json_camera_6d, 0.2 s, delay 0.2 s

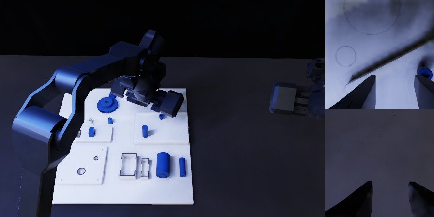R 316 -13 660, 13 -6 99, 98 13 -12, 27. L -32 -7 850, 15 40 90, 89 34 -30, 29. Camera 705, 0 -65 -76
{"right": {"position": [0.316, -0.013, 0.660], "rotation": [0.126, -0.989, -0.074, 0.983, 0.135, -0.124], "gripper": 0.027}, "left": {"position": [-0.032, -0.007, 0.850], "rotation": [0.425, -0.852, 0.307, 0.893, 0.338, -0.297], "gripper": 0.029}}

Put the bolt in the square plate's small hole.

{"right": {"position": [0.316, -0.013, 0.660], "rotation": [0.126, -0.989, -0.074, 0.983, 0.135, -0.124], "gripper": 0.028}, "left": {"position": [-0.003, 0.019, 0.866], "rotation": [0.465, -0.823, 0.327, 0.872, 0.361, -0.332], "gripper": 0.028}}
